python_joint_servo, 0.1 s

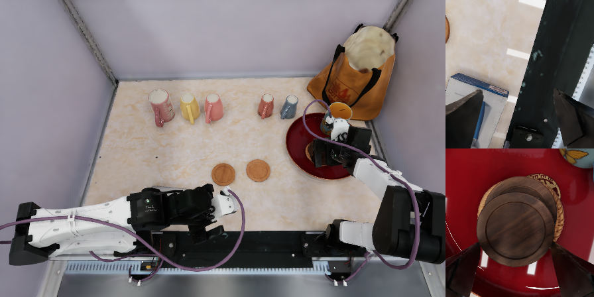R joints -11 76 33 -6 -14 -15, 308 -328 46, 66 13 -74, 17 -98 -2, 86. L joints -77 52 41 -42 -2 -1, 60 85 123, 16 -58 -80, -96 -27 -1, 86. Camera -107 17 855, 49 4 -87, 1 -100 -4
right.servo_j([-0.185, 1.323, 0.571, -0.101, -0.250, -0.256])
right.gripper.move(0.086)
left.servo_j([-1.349, 0.911, 0.711, -0.728, -0.039, -0.022])
left.gripper.move(0.086)

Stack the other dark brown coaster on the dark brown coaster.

right.servo_j([-0.183, 1.322, 0.587, -0.062, -0.250, -0.256])
right.gripper.move(0.045)
left.gripper.move(0.087)
